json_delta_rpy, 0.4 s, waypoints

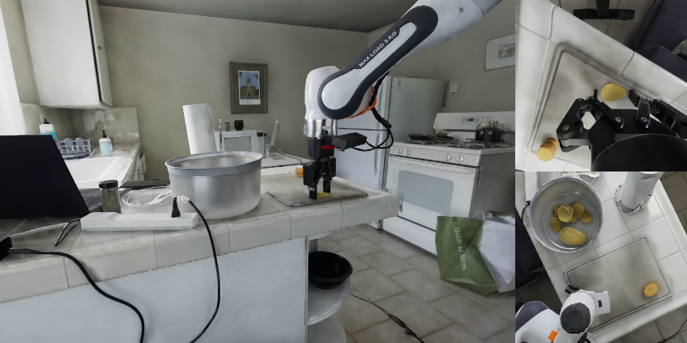R 595 32 13, 0 -1 -100, 0 100 -1, 74. Camera 219 692 243, 67 -71 -21, -73 -68 -3

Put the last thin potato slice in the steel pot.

{"arm": {"position": {"x": -3.5, "y": -1.2, "z": -4.3}, "rotation": {"roll": 0.4, "pitch": -0.1, "yaw": -0.5}, "grip": 0.70}}
